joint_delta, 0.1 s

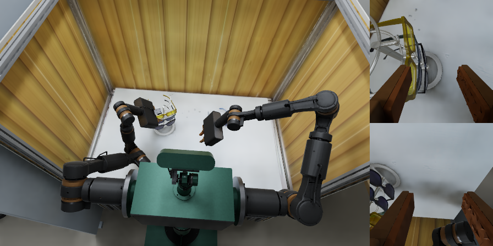R joints 25 79 145 108 114 -31 -15, 333 -69 241, 0 42 -91, -100 -8 -3, 32. L joints -123 -115 126 -133 -9 136 20, 431 159 258, 38 -47 -79, -90 -37 -21, 33. Camera -179 0 1198, 53 2 -85, 7 -100 2

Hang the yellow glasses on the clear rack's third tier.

R500500500500500500500501 L498496504500502502497501
